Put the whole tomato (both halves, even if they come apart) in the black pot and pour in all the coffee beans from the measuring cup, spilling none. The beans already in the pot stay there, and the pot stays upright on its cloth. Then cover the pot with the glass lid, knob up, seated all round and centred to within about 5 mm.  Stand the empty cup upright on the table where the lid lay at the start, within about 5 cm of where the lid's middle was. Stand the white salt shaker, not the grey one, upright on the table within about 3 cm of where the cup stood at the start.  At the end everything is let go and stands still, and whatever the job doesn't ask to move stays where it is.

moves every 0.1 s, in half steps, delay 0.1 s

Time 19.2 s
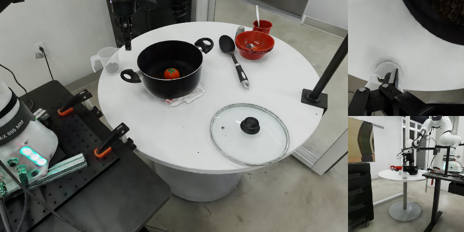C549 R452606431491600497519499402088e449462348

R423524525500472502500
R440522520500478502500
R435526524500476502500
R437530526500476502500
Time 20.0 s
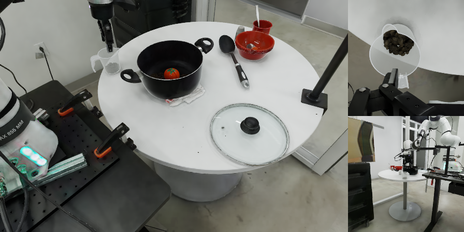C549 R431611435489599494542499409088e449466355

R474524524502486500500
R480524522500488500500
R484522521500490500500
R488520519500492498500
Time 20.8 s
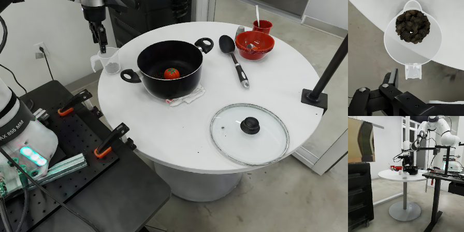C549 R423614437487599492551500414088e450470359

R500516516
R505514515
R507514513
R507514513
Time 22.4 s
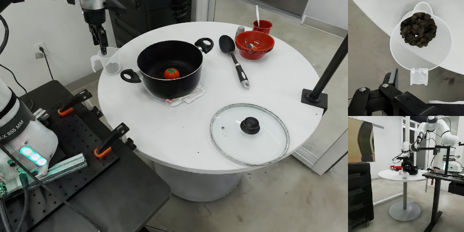C549 R421618439489599492553500415088e451473363

R454556494
R460556494
R472552495
R482544498
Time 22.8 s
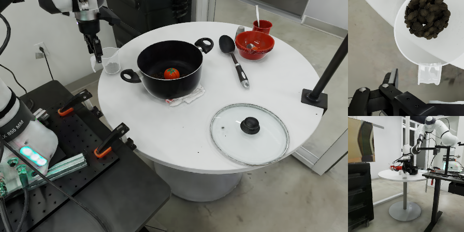C549 R414626438489599492555499416088e450477369

R486536501
R492522503
R495510506
R499504506502500502460
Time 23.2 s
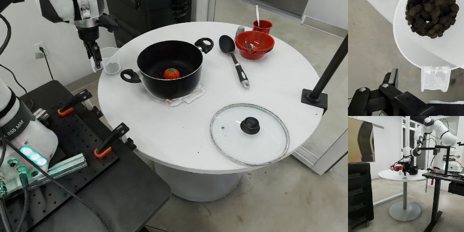C549 R412631437489599492555499416088e449480372

R500500504502500502460
R500500504502500502460
R498500502502500502460
R498500502502500502460
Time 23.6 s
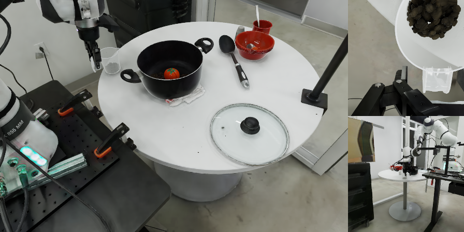C549 R412631437489599492554499416066e450480373

R500500500500498500460
R500500498500498500460
R500500498500498500465
R500500498500498500474
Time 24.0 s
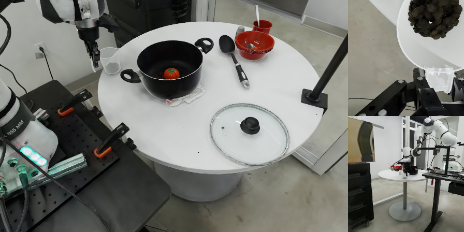C549 R412631438488599492554500416026e450480373

R500500498500500500474
R500500498500500500474
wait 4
R508486499
R516472500
R538448500
R558424500
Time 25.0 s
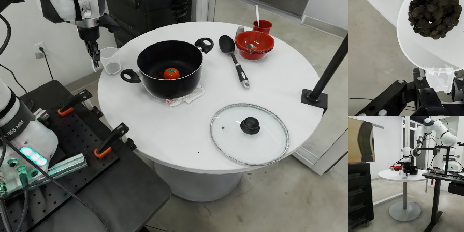C549 R413631438488599493554500416026e450480372

R565420494
R562422486496498498490
R536444479494496495490
R514460477492496497490
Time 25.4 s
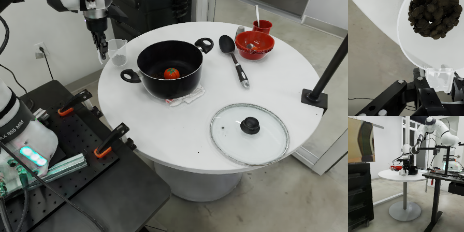C549 R422623441487599496553504415026e453477365

R500474478492496497490
R496478480492496497490
R498480482492498497490
R502480482492498497490
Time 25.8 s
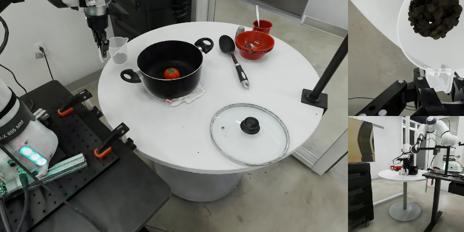C549 R423621440487599495554503416026e453475363

R503482486494498497490
R505486490
R505492492
R502498496
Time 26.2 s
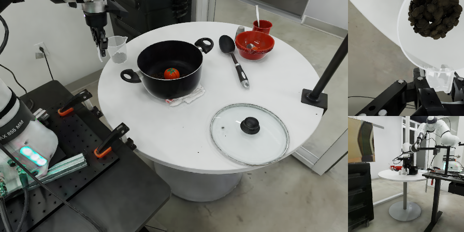C549 R423619438488599492555500416026e452473363

hold
hold
R498502504
R498502504
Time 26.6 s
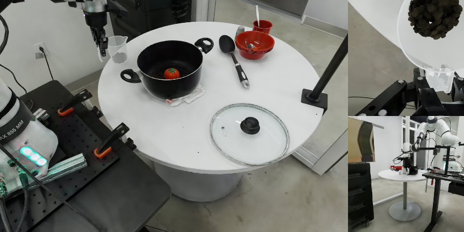C549 R423619437488599492555499416026e451472362

R498502504
R498502504
R498502504
R498502504
R498502504
R498502504
R498504504
R498504504
R498504504
R498502504
R500502504
R500502504
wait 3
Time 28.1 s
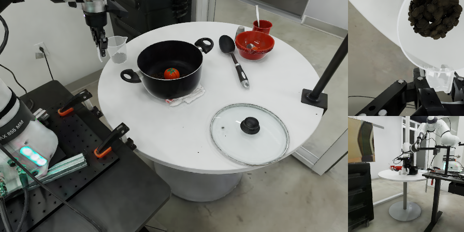C549 R423619438488599492555500416026e452473362

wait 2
R502492500500502502490
R504486498500502504490
R508466497499508512490
R511450493496512520490
R517426488493518529490
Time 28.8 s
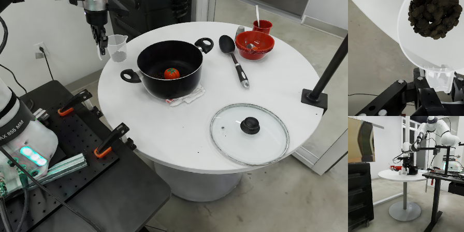C549 R423617439484598493553502415026e453473360

R522410484493520535490
R524396484492522541490
R524390484492524545490
R521392486491526547490
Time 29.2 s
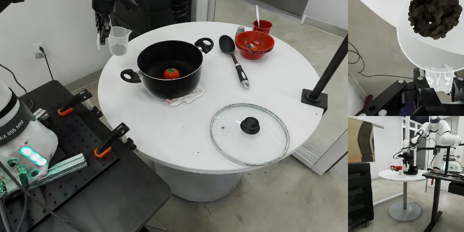C549 R426603438466594493541508409026e459471349

R519394488491526549490
R527408487491524549490
R536418485491524551490
R552440481491524551490
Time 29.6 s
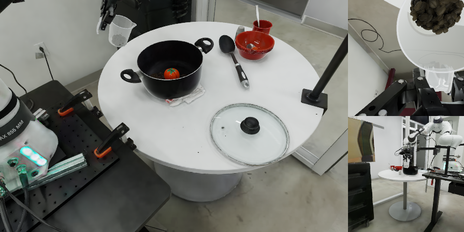C549 R432588436445583496526513404026e464472336

R564456480493526552490
R548472484494518540490
R554484483494516538490
R558492481492516539490
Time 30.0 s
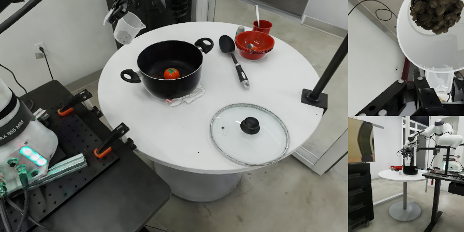C549 R442581433428570503510514401026e471478327

R550496485493512533490
R562496482493514535490
R570494481492516539490
R560494482493514533490
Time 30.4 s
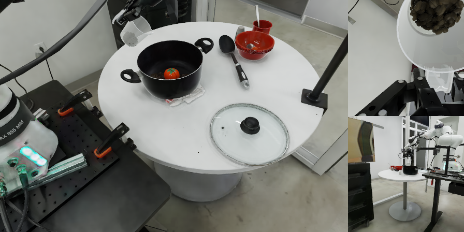C549 R450580431420559508500513401026e476485323

R568494480494516538490
R570494479494518540490
R560494482493514533490
R566494480492514537490
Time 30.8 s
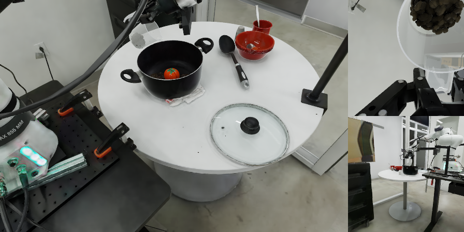C549 R461579428412545515488510401026e480493320

R572492481492516543490
R551494487493510535490
R549494489492510539490
R543492490494508544490
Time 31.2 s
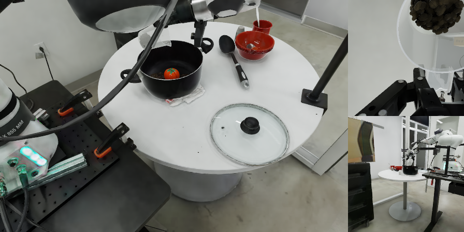C549 R472578425407528524477507403026e483503317

R535488491497504552490
R531490493501502556490
R520492498504498559490
R514494501504496559490
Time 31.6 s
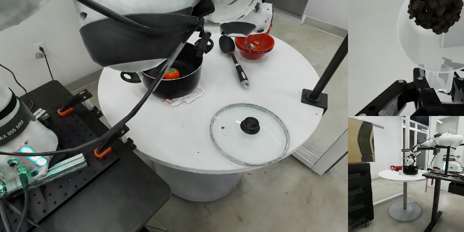C549 R478576423404506528472504404026e486514317

R512490505505492555490
R512486505505492553490
R514480503505492549490
R514476499506492547490
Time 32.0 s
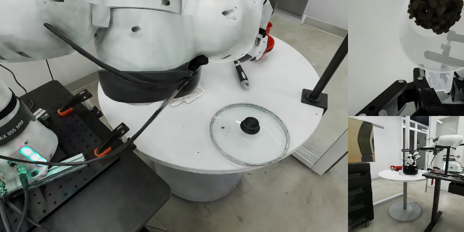C549 R480573423407479528470503405026e487529319

R514472497504490545490e495544550
R515470495504490543490e495532552
R514474497502488538490
R512478499503488534490
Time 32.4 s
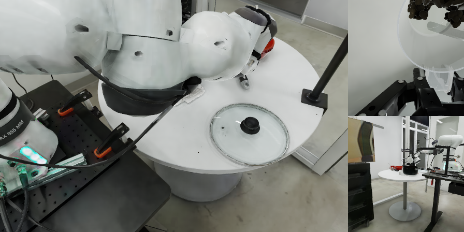C549 R484568422414456527469503405026e486538322

R510482497501488530490
R509486495501488528490e496514544
R505494494500488522490e498500544
R500498498496488516490
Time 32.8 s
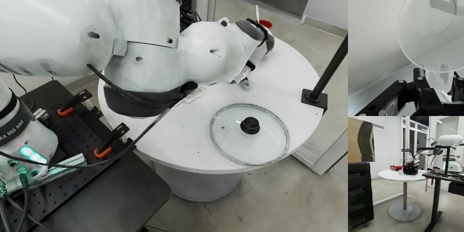C549 R486565422423441524469503405026e485542325

R494500501495488506490
R490500501496488500490
R490502497494490497490
R490502497494490497490
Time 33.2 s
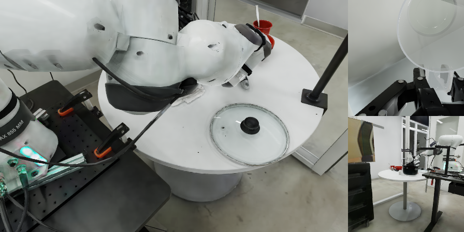C549 R487564422426437523469502405026e485543328

R488502497494490497490
R488502499494490497490
R492500501494492497490
R496498502496494498490
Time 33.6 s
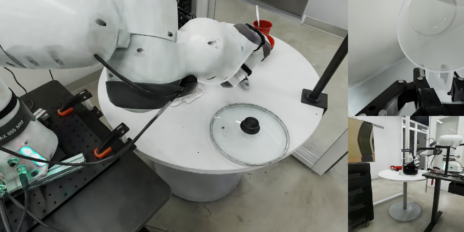C549 R487565421425437521471501404026e485543328

hold
hold
hold
hold
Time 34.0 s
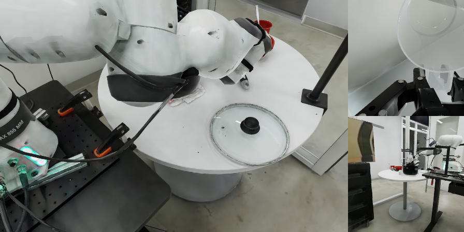C549 R486564422424439520474500403026e485541330

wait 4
R500500498500502500490
R500502496498504496490
R501504488493508489490
R502508482490512481490e510432475
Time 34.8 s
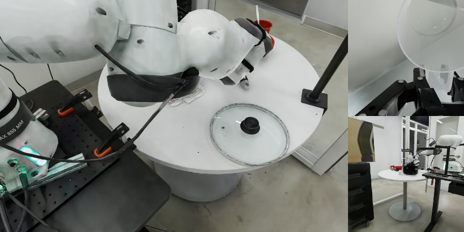C549 R486565421424439521474500403026e485540330

R498514476483516468490e512398459
R497516472478522458490
R493514469473524451490
R487518463471524447490
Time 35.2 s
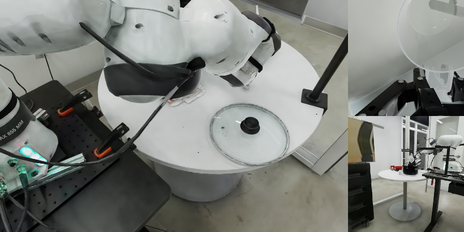C549 R489566418420448530467496406026e486532325

R482522458469524445490
R478526456469524443490
R476528456471522443490
R474530455471522443490
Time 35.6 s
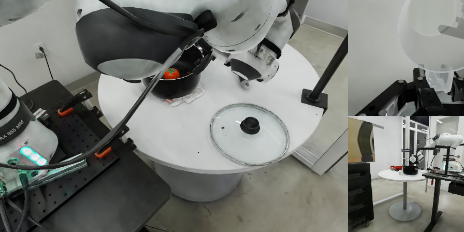C549 R492568413416470546455492411026e486514317

R474532453469522443490
R474532453469522443490
R475532449469520443490
R477532448467520443490
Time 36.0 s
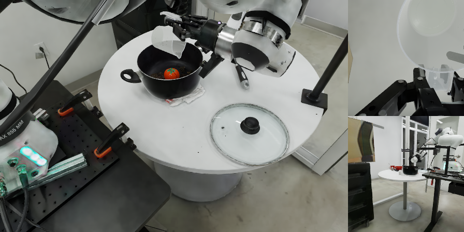C549 R492571408419495558442492419026e480495311

R479532448467520445490
R481534446467520445490
R483534446465520448490
R483536444462522452490
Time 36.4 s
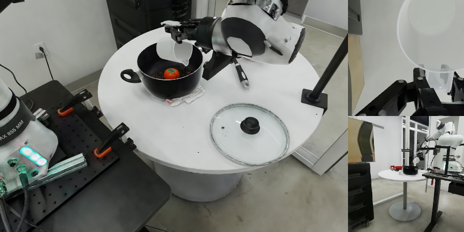C549 R493574402427522565433495426026e470478310

R486538440458522456490
R488540435456522460490
R491542431453522461490
R493544429453524463490
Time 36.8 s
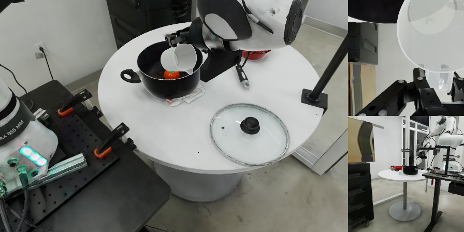C549 R494579396441545566424494436026e457464313

R495544429451524465490
R495542429449526469490
R495542429449526469490
R497540431449526469490
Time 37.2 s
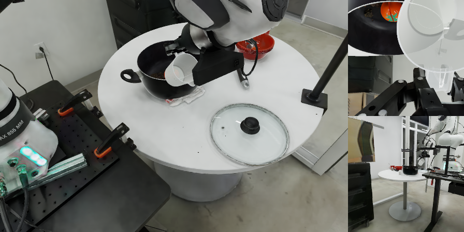C549 R495585387457566562415494447026e446455318

R496540433449524469490
R496538433449524471490
R498538434449524471490
R498540434449524471490
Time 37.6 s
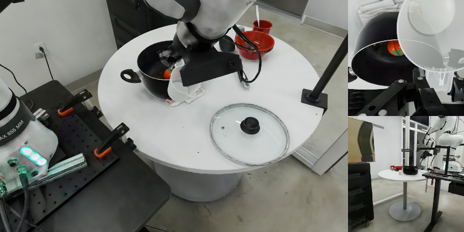C549 R496590378473582550408494461026e436451323

R498554440448520473490
R497566445450516473490
R498582462456508478490
R498594478465504483490
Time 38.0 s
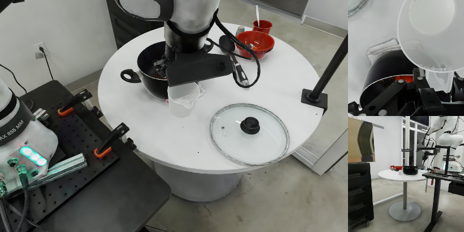C549 R497598369488594531404497473026e433450326

R499594492475502488490
R502602502485500491490
R503604508489498493490
R503600512493498493490
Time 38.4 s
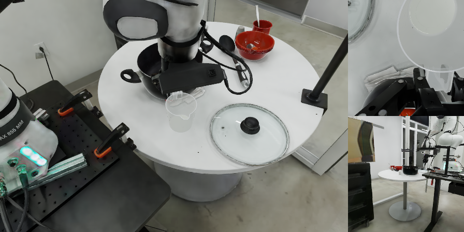C549 R496608366494598518403498476026e440452327

R504582516494496495490
R508570521498496496490
R512558521501496494490
R514550519501496494490
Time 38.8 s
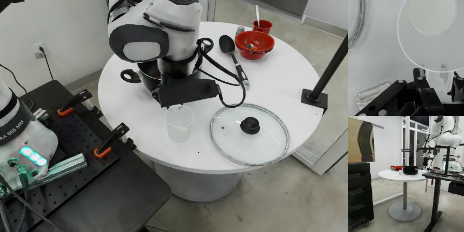C549 R495620365494599513403497476026e451459329

R510544519501496494490
R508538519501496494490
R508534521503494494490
R506532521503494494490
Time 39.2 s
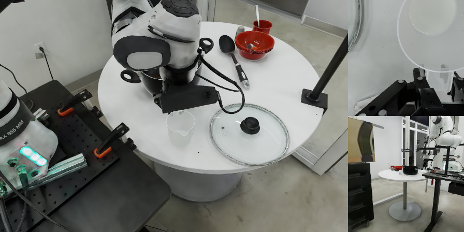C549 R496626365494599513403497477026e456463331

R506530519503494494490
R506530519502494496490
R506526519502494496490
R506520519503494494490
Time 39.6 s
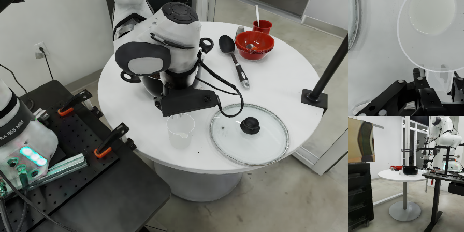C549 R496629365494599513403497477026e459465332

R506514519503494494490
R504510518503494494490
R504508518501494494490
R504508518501494494490
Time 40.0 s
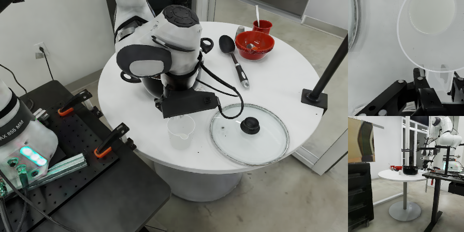C549 R496630365494599513403498477026e460467332

R502508516500496496490
R501506512
R502504504
hold
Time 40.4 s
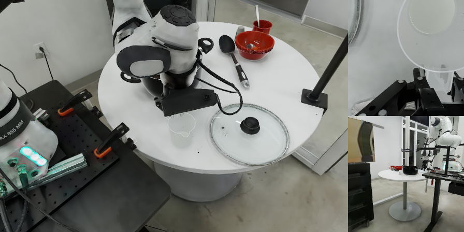C549 R496631367496599513403500475026e461468333

hold
hold
hold
hold
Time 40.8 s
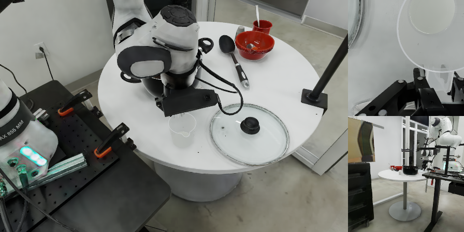C549 R497631367496599513403500475026e461468333

hold
R498500500502500500522
R498500500502500500522
R498500500502500500522
R498500500502498500515
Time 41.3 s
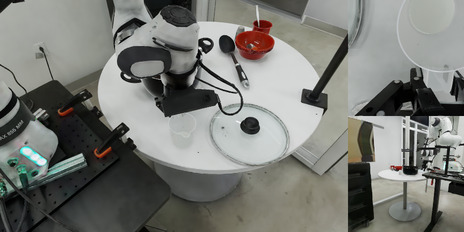C549 R497631367496599513403500475038e461468333

R500498502502498500505
R500498504
R500498504
hold
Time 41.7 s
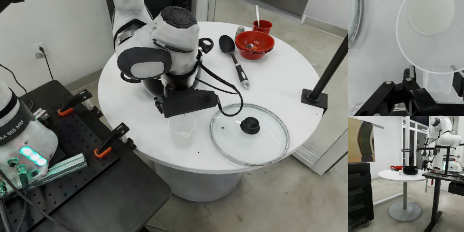C549 R497631367496599513403500475048e462468333

hold
hold
hold
hold
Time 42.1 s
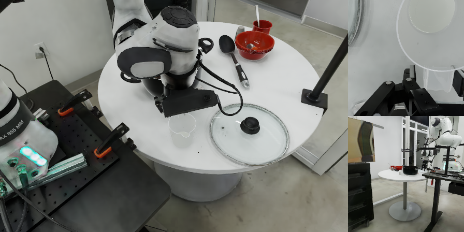C549 R497631368496599514403500475048e462468332

R500490498
R500482498
R502458498
R506436497
